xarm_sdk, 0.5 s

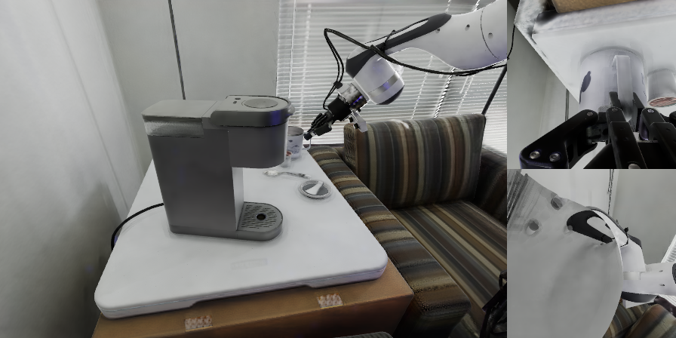R 813 -232 80, 50 49 -72, -70 71 0, 15. Camera 323 472 432, 64 -57 -51, -67 -74 -1
arm.set_servo_cartesian([813.2, -232.2, 80.1, 179.8, 44.3, -135.7])
arm.set_gripper_position(142)

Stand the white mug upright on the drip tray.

arm.set_servo_cartesian([800.0, -215.8, 154.1, 179.9, 44.3, -135.8])
arm.set_gripper_position(0)
